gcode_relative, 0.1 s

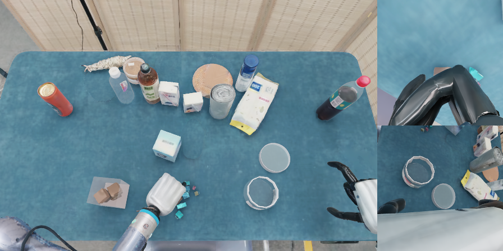R 329 -351 227, 33 56 -75, 88 10 46, 102, tips -16 72 136, -21 160 137, -27 79 86, -39 82 70, -56 79 65. L 314 51 34, -6 -6 -100, 76 -65 0, 44, tips 10 94 118, 28 132 139, 30 80 88, 41 83 68, 58 79 64. Camera 235 -11 846, 36 2 -93, 4 -100 0

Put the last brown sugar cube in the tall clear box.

T1 G91 G1 X0.0 Y0.0 Z0.0 A0.0 B0.0 C0.0 S102.0
T2 G91 G1 X0.5 Y-0.6 Z-3.3 A0.0 B0.0 C0.1 S50.3
